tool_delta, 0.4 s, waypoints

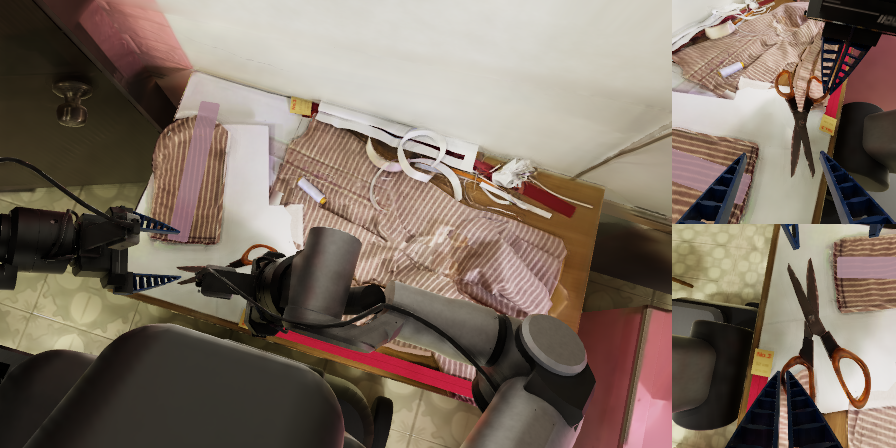R -130 904 34, -43 90 -1, 11 6 99, 5. L -260 884 98, 80 59 -1, 11 -17 -98, 71. Camera 1006, 0 99 16, 100 0 0

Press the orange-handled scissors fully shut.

R500500500500500500495 L498517505480513521501
